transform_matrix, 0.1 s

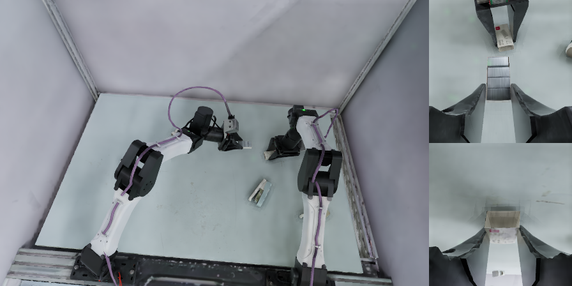R 475 -245 14, -3 18 -98, -98 -22 -1, 31. L 476 -108 83, 6 -97 -24, -100 -5 -6, 28. Camera -84 -28 938, 54 2 -84, 7 -100 2
right matrix: 0.215 -0.976 -0.034 0.475 -0.959 -0.217 0.180 -0.245 -0.183 -0.006 -0.983 0.014; gripper: 0.031
left matrix: -0.051 -0.997 0.062 0.476 -0.244 -0.048 -0.969 -0.108 0.969 -0.064 -0.240 0.083; gripper: 0.028

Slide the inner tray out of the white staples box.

right matrix: 0.196 -0.980 -0.031 0.477 -0.958 -0.198 0.207 -0.241 -0.209 -0.011 -0.978 0.007; gripper: 0.029
left matrix: -0.004 -0.994 -0.107 0.481 -0.288 0.104 -0.952 -0.102 0.958 0.027 -0.287 0.044; gripper: 0.025
